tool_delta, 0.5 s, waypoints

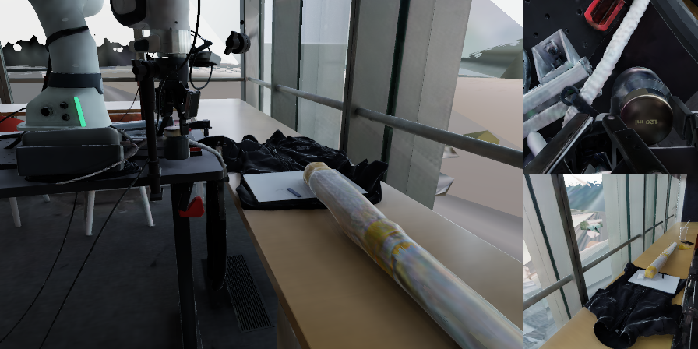R -201 166 810, 0 100 1, 83 0 -56, 47. Camera 357, 0 32 95, 100 -1 0

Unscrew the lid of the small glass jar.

R504504507500499549460
